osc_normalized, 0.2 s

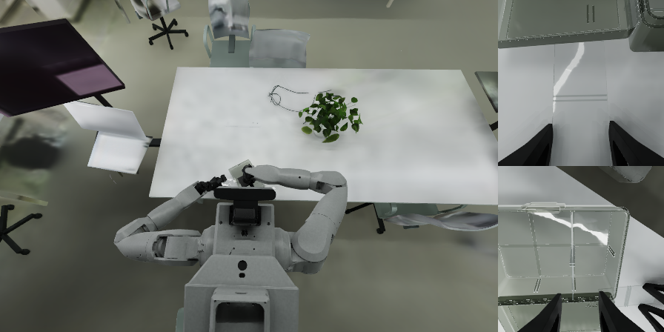R 389 21 105, 0 8 -100, -53 85 7, 31. L 408 176 13, 36 -55 -75, -86 -51 -3, 46. Camera 1 -17 1339, 38 2 -92, 3 -100 -1

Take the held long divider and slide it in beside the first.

[0.007, 0.023, 0.028, 0.040, -0.009, 0.019, 0.29, -0.040, 0.062, 0.037, -0.013, -0.010, 0.005, 0.06]
